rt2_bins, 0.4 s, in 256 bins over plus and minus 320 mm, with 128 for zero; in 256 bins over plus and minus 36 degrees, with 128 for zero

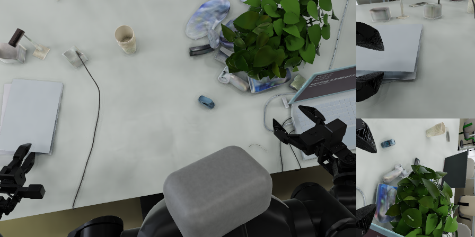R 272 -328 237, 79 24 -57, 28 -96 -1, 92. L 326 604 38, 74 -19 -64, -62 16 -77, 40. Camera 156 48 1130, 17 -3 -98, -18 -98 0

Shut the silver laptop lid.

0 128 128 128 128 128 128 0 121 130 128 128 128 128 141
